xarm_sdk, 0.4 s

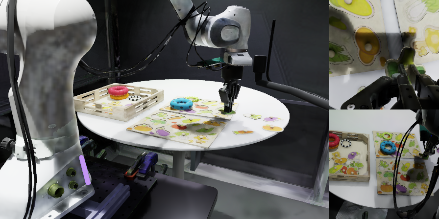R 590 -250 51, -1 2 -100, 97 -25 -2, 13. Camera -346 -408 371, 86 38 -33, 40 -92 0
arm.set_servo_cartesian([590.2, -250.4, 51.3, -179.0, -1.2, 75.8])
arm.set_gripper_position(121)

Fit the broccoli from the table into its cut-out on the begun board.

arm.set_servo_cartesian([562.9, -204.7, 56.1, -180.1, -0.2, 98.9])
arm.set_gripper_position(0)
